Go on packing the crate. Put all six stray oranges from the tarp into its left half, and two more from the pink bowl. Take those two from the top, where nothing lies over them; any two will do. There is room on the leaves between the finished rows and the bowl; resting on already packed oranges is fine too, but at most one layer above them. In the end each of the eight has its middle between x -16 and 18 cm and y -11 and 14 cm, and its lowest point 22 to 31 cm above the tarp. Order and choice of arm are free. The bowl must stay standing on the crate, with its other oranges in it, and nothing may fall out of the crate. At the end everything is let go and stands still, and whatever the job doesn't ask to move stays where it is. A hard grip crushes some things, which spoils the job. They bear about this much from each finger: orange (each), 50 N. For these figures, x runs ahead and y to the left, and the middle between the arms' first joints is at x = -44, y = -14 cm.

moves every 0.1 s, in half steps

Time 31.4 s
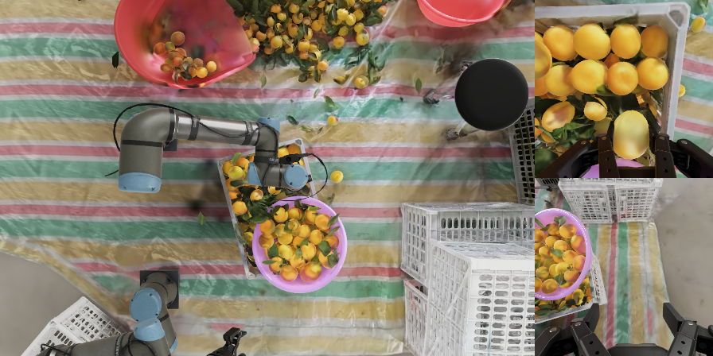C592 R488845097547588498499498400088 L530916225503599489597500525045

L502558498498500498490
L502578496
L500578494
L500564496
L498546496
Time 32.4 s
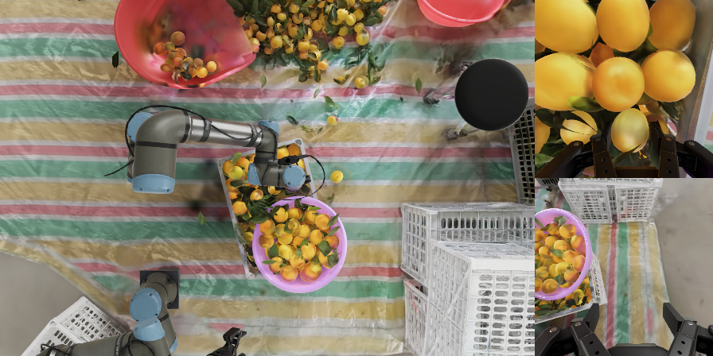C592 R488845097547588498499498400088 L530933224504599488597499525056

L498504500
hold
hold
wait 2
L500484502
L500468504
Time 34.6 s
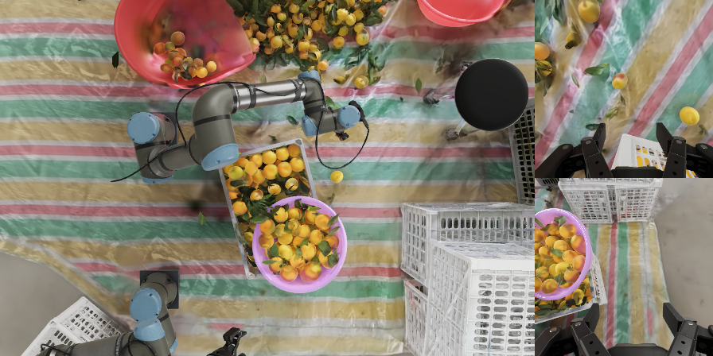C592 R488845097547588498499498400088 L574948285500600498549498413072

L551632570504556498500
L534622547504540498500
L524606532502530500500
L509572515502514500500
L505548508500506500500
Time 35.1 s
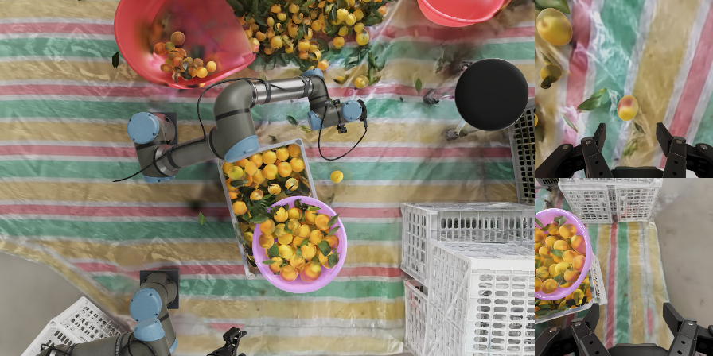C592 R488845097547588498499498400088 L580972294500600500524500403072

L502518504
L500510502
hold
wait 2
L500516500
L498530502
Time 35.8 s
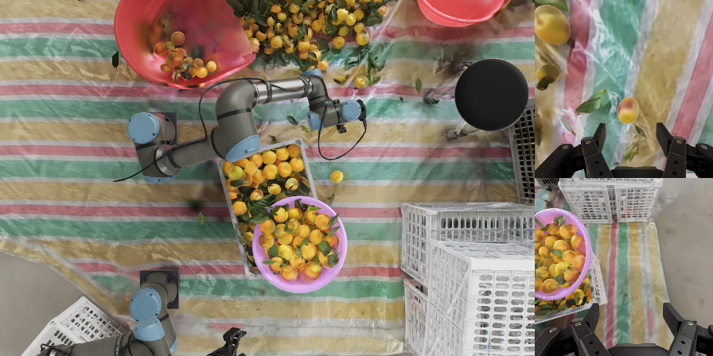C592 R488845097547588498499498400088 L580975294500600500524499403072

L498564502
L498588502502500500500
L498592500
L500574500
L500548498
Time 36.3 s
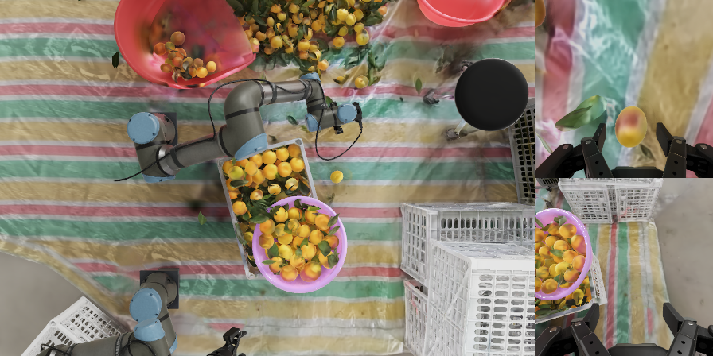C592 R488845097547588498499498400088 L580992295500600500524500403072

L500534500
L500514500500500500460
L502504500500500500460
L502498500500500500460
L502498500500500500460
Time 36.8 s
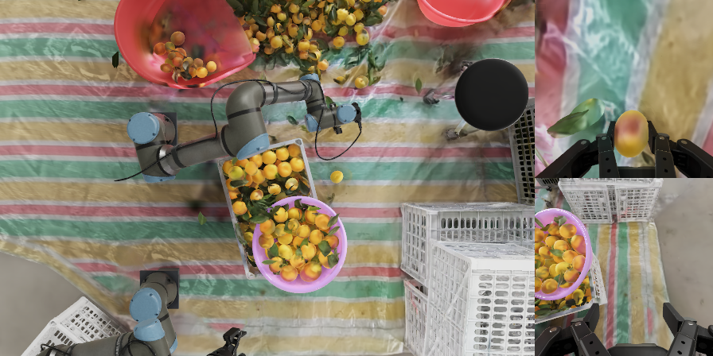C592 R488845097547588498499498400088 L580995295500600500524500403044

L500500498500500500460
L500500498500500500460
L500500500500500500460
L500484500500500500460
L500468500
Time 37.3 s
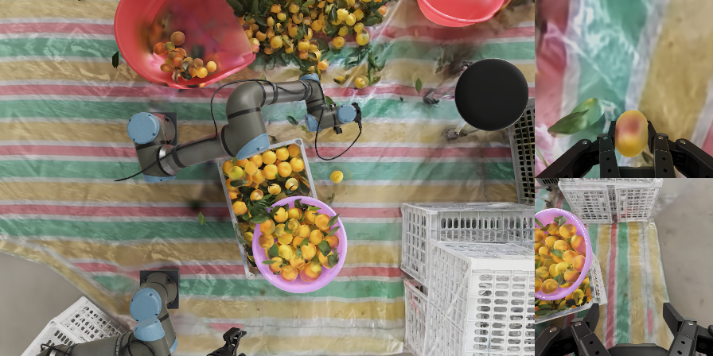C592 R488845097547588498499498400088 L580994295500600500524500403043

L498422498
L498388498
L489354491
L479344484
L464340473
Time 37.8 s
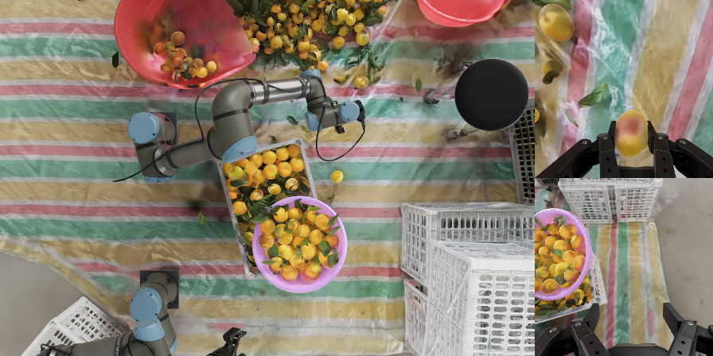C592 R488845097547588498499498400088 L577966293500600500524500403043

L456342468
L443350459
L437354455
L424364446
L418368441
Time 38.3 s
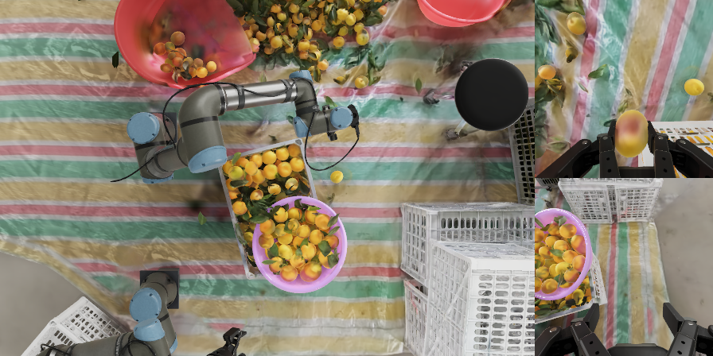C592 R488845097547588498499498400088 L563934283500600500524500403043

L405382432
L399392428
L388410423
L384418421
L378436414
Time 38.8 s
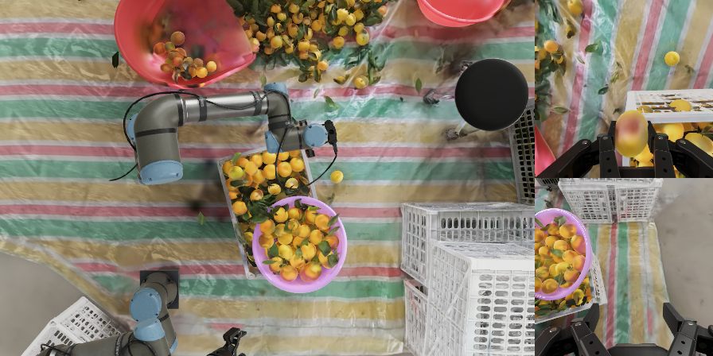C592 R488845097547588498499498400088 L538912266500600500524500403043

L375444412
L373458412
L374464414
L392476425500500502490
L409482437
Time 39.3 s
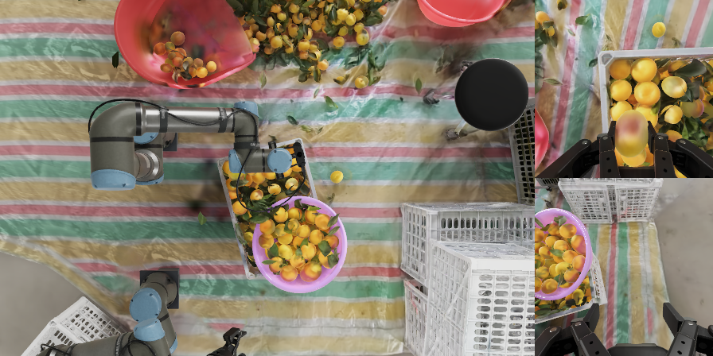C592 R488845097547588498499498400088 L511904247499600500524500403043

L439490459
L458492471
L483496489
L492498493
hold
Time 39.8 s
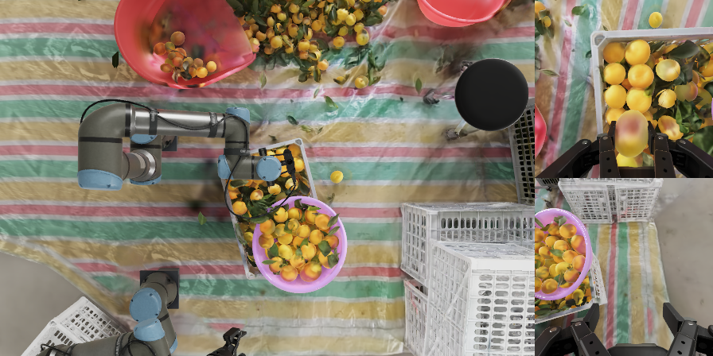C592 R488845097547588498499498400088 L504903242499600500524500403043

hold
L498518500
L498536502500498498490
L498562502
L498576502
L498566502
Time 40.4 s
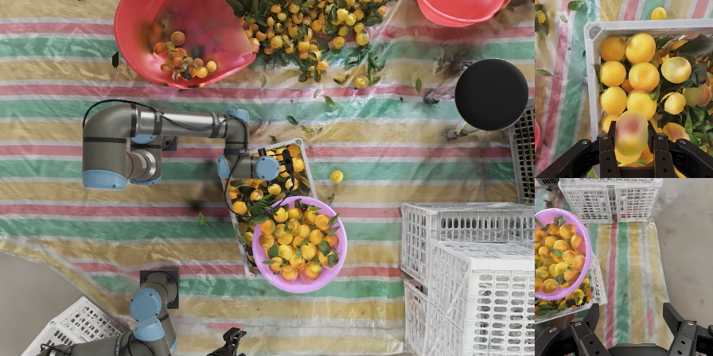C592 R488845097547588498499498400088 L504914242500600500525500403043

L500544502
L500518500500500500514
L500510500500500500510
L500502500500500500510
L500500500500500500505
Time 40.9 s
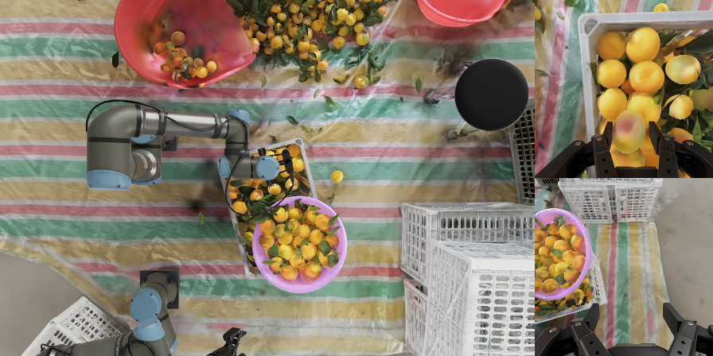C592 R488845097547588498499498400088 L504918242500600500525500403053

hold
hold
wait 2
L500484500
L500468500
L516446499
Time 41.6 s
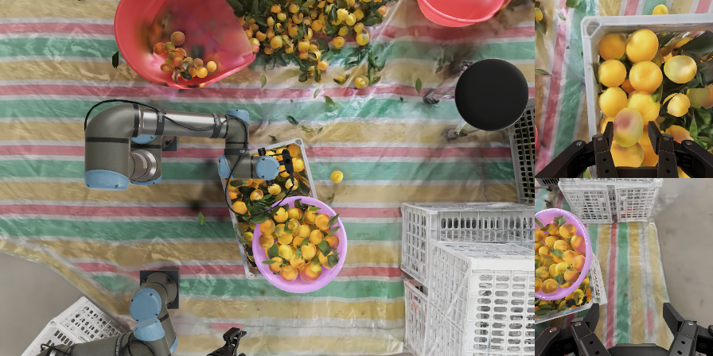C592 R488845097547588498499498400088 L504914242500600500525500403052

L530436496
L579448492498500502530
L615470487496500504530
L650500484496500506529
L656514484496500506516
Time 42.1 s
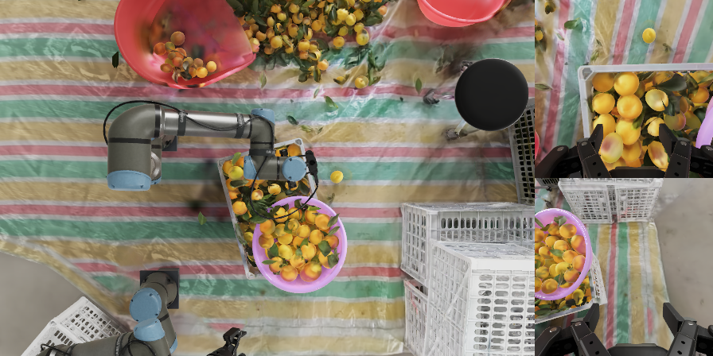C592 R488845097547588498499498400088 L527906240498600498525499403080

L656542484495500508500
L650558482493500508500
L636584485493502508500
L628598486493502508500
L613616489493500509500
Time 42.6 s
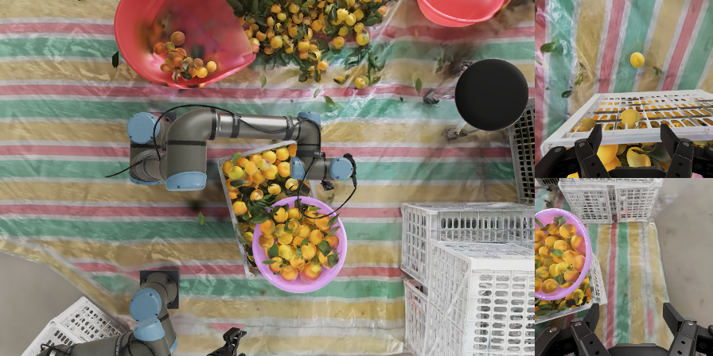C592 R488845097547588498499498400088 L559922236492599493525495403082

L605626488493500509500
L593636491495500508500
L587640491495500508500
L581640490495500508500
L575640490495500508500
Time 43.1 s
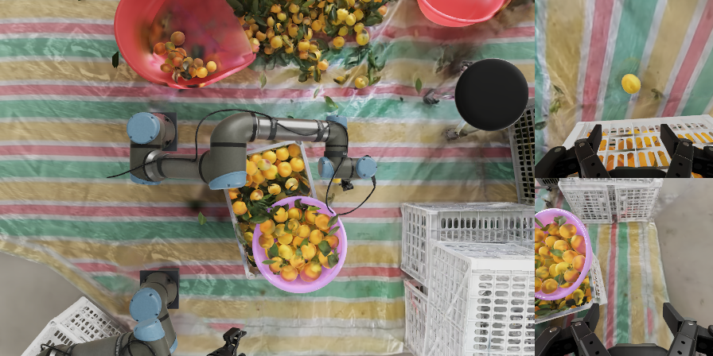C592 R488845097547588498499498400088 L581953234486598489525493403082

L555624492
L541608493
L519574493
L509552493
L500524496
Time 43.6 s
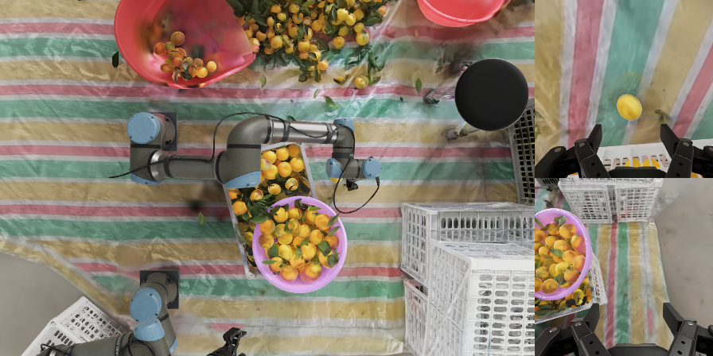C592 R488845097547588498499498400088 L588971232485598488525492404082

L498512498
hold
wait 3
L498518498498500502500
L496534496
L493570491
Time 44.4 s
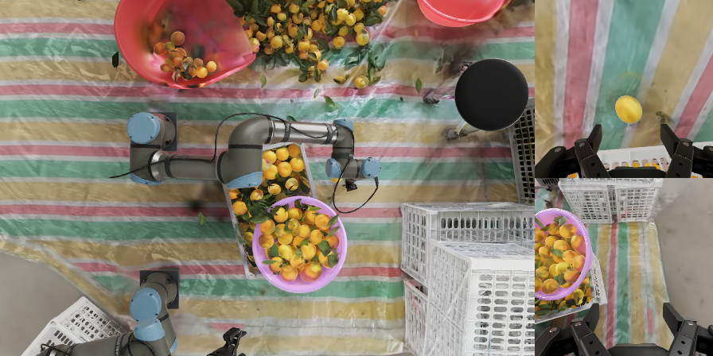C592 R488845097547588498499498400088 L587976232484598487525492404082

L491592491
L487596489
L487580491
L491554493
L492538495
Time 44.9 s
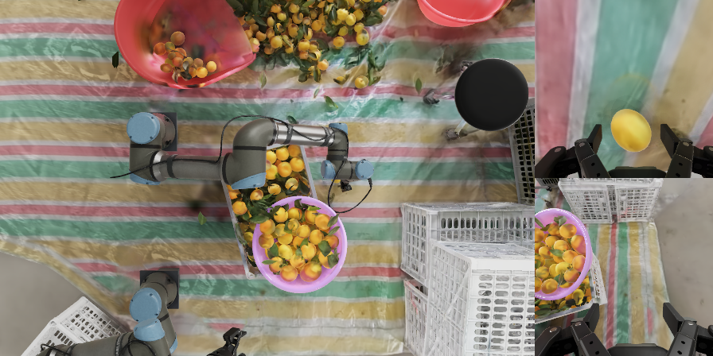C592 R488845097547588498499498400088 L585993230484598487525492404082

L496518498500500502460
L498508500500500500460
L498502500500500500460
L500502500500500500460
L502498500500500500460
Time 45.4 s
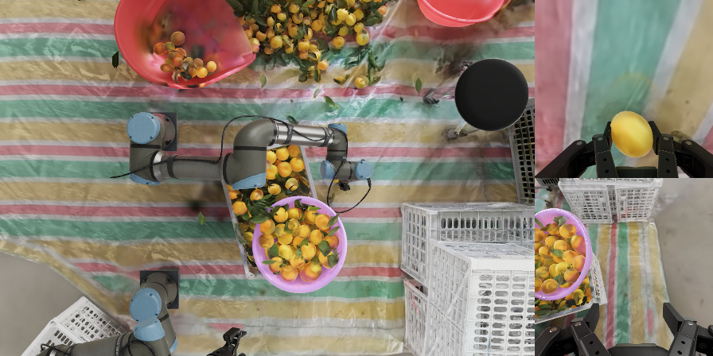C592 R488845097547588498499498400088 L585994230484598487525492404052

L502498500500500500460
L498502500500500500460
L500500500500500500460
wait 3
L500482500
L502466500
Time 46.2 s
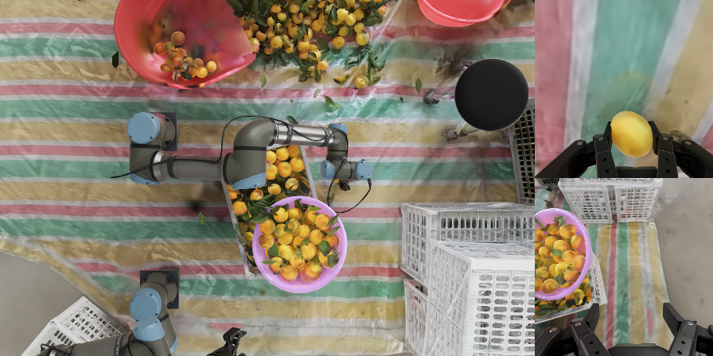C592 R488845097547588498499498400088 L585993230484598487525492404051

L504420502
L504388504
L503350508502500496490
L499342510
L489334513504500494490
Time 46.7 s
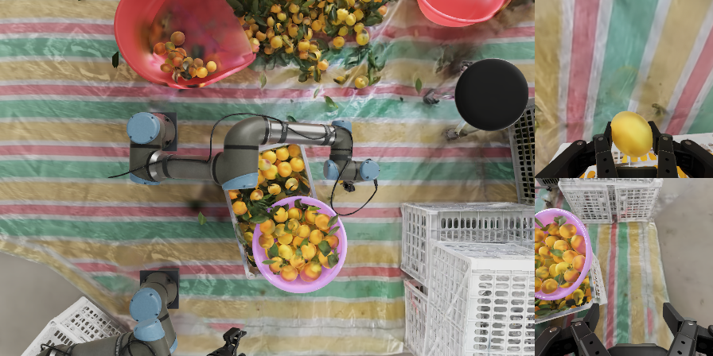C592 R488845097547588498499498400088 L585964230485598488525492403051

L483334513504500494490
L467338515507500492490
L457342517507500492490
L428356520507500492490
L410366521507500491490
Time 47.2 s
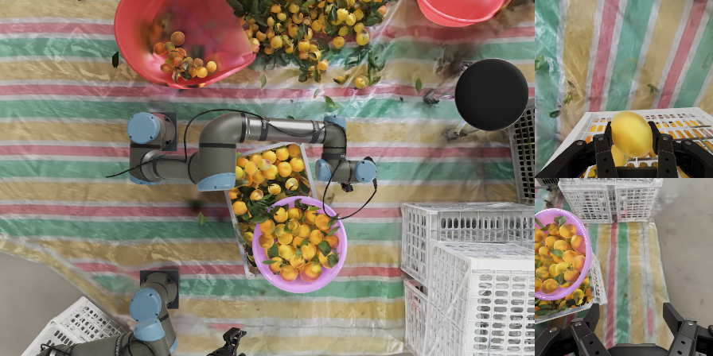C592 R488845097547588498499498400088 L574929234491599493525495403051

L382394525507500491490
L367412528507500491490
L353432530507500492490
L351438532507500492490
L349450532504500494490
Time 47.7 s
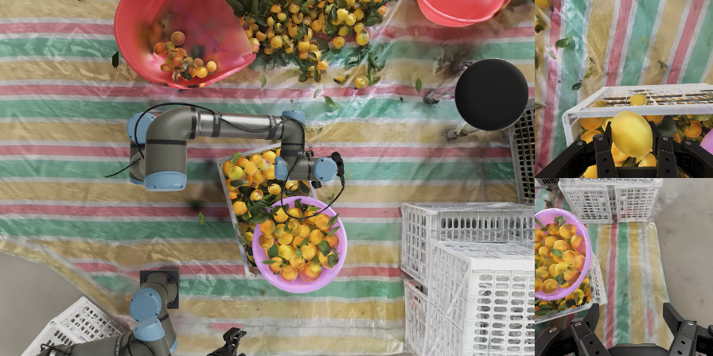C592 R488845097547588498499498400088 L542911240497600498524499403051

L349458530504500494490
L370470526
L390476523
L430486517
L451490512
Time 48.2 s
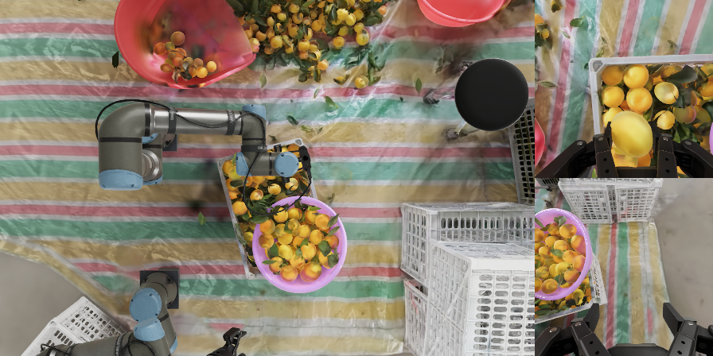C592 R488845097547588498499498400088 L517905245499600499524500403051

L479498506
L490500505
hold
hold
L500512502502500498490
L500522502
